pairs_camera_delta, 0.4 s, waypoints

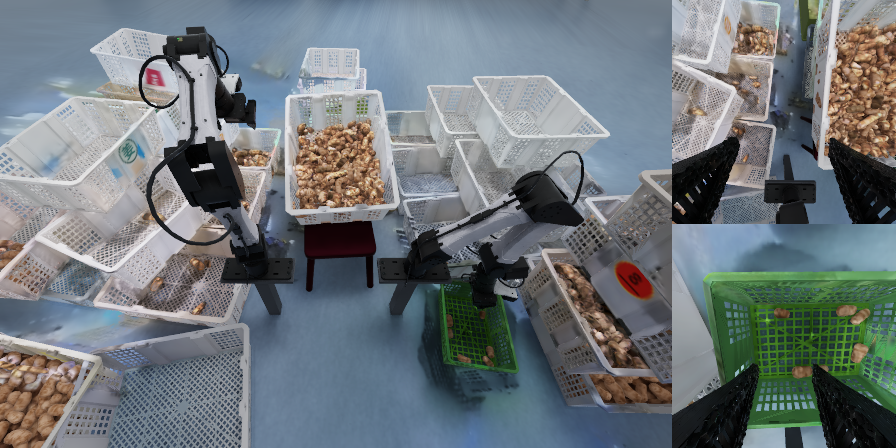R 495 260 948, 22 67 71, -18 74 -64, 57. L -272 -270 750, 1 19 98, 100 -2 -1, 94. Camera 1039, 1 -62 -78

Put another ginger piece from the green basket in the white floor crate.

R: position x=+55 y=+59 z=+61 rotation rx=-0.1 ry=+7.9 rz=-11.8 grip=+1 | L: position x=+0 y=+0 z=+0
